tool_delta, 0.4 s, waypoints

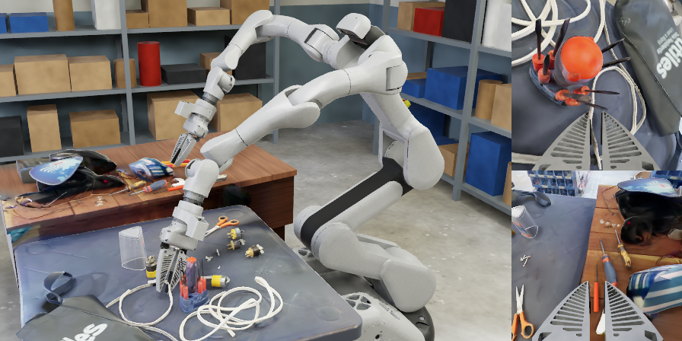R -286 681 1967, -47 82 -32, -55 1 83, 24. L -248 835 1364, -30 83 -48, -77 -50 -39, 17. Camera 864, 0 34 94, 100 0 0

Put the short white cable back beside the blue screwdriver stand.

R500500500500500500501 L490499497500500501501
